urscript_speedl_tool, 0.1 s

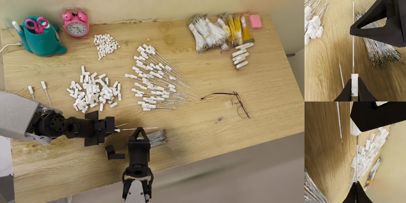R 133 722 103, 11 50 86, -19 -84 51, 1. L 47 731 101, 82 57 5, 6 0 -100, 8. Camera 776, 23 94 27, 97 -24 0

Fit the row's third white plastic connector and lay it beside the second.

speedl(in_tool([0.023, -0.003, -0.001, 0.00, 0.00, 0.00]), a=5) # right
rq_move(255) # right
speedl(in_tool([0.000, 0.000, 0.000, 0.00, 0.00, 0.00]), a=5) # left
rq_move(255) # left
